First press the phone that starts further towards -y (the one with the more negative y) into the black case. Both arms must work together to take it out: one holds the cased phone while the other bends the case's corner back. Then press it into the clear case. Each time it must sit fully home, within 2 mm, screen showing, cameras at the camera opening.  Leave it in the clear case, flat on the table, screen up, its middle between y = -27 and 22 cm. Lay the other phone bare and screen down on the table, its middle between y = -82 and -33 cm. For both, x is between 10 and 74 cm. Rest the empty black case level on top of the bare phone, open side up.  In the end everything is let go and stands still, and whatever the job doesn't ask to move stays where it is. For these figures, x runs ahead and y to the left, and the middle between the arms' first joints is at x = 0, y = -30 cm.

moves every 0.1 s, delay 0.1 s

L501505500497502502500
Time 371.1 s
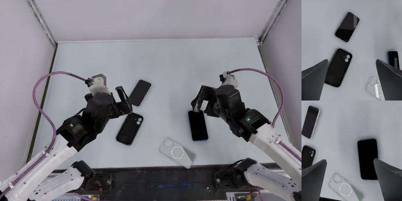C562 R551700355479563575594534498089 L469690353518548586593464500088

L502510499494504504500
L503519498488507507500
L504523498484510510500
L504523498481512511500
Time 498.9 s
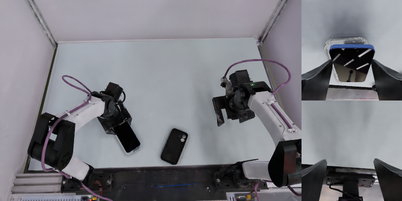C562 R579719344499599516599499517088 L466740345510599514585485550071

L500501498
L500501497500501501490
L500501496
L499501492499501501490
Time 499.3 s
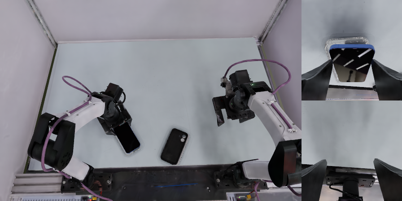C562 R579719344499599516599499517088 L466740344509599514585485550071

L498502489
L498502487498500502490
L497502486498500502490
L497503483496500503490
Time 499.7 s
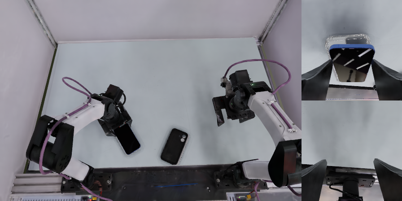C562 R579719344499599516599499517088 L466740343509598515585484550071

L496504480495500503490
L496505483495501503490
L496504485495501502490
L496504488496501502490
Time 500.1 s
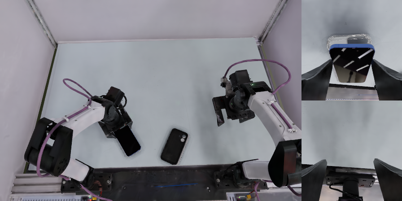C562 R579719344499599516599499517088 L466740341509598515585485550071

L496504488496501502490
L496503489496501502490
L496503489495501502490
L496503491496501502490
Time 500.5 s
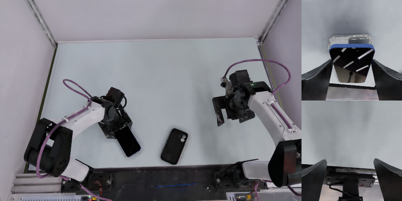C562 R579719344499599516599499517088 L466740340509599515585485551071

L497503492497501502490
L498502494497501501514
L498502495498501501510
L498501497498500501509
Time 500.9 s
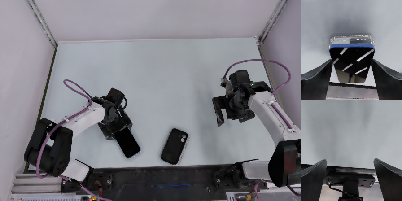C562 R579719344499599516599499517088 L465741337507599511585489551082

hold
L502499506
L502499507
L502490507
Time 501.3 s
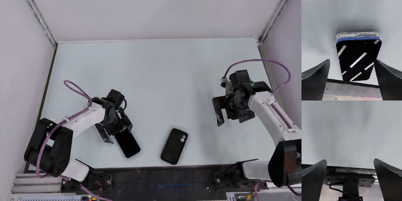C562 R579719344499599516599499517088 L465741336506599509585490551081

L502482507
L502482507
L502485507503500499500
L505491500499501501460
L509494495495501503460
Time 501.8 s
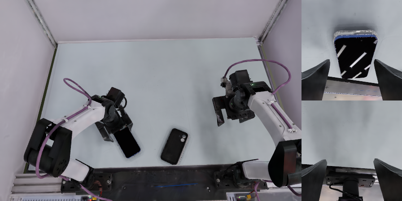C562 R579719344499599516599499517088 L465739337506599509586490551076

L514496492493502504460
L515499490490501505487
L509500492493499504492
L504498495496497503500
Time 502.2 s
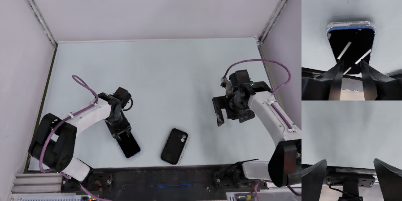C562 R579719344499599516599499517088 L469739334502600501588498547031

L501498499499496501500
L501500501500497501500
L501504502
L501509502
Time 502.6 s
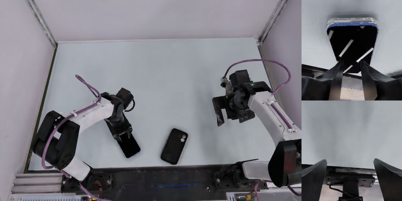C562 R579719344499599516599499517088 L469739333501600499588499548031

L501508502
L500511500
L500511500
L500512500
